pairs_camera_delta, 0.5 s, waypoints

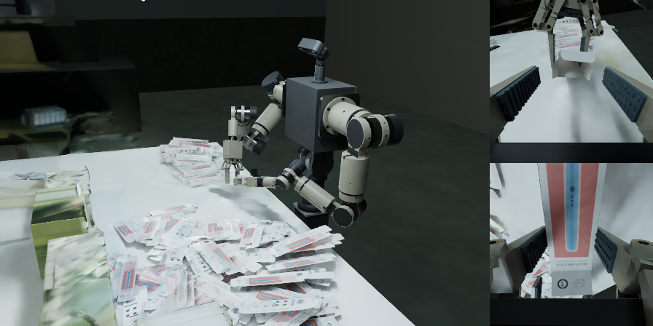R -57 80 2012, -1 100 -7, 75 6 66, 49. L -12 78 1946, -50 1 87, 87 -1 50, 70. Camera 861, 0 -94 -34

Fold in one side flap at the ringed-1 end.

R: position x=+2 y=-1 z=-4 rotation rx=+0.6 ry=+6.5 rz=+1.0 grip=-15 | L: position x=-4 y=+1 z=-3 rotation rx=-0.9 ry=-1.1 rz=+2.7 grip=+5
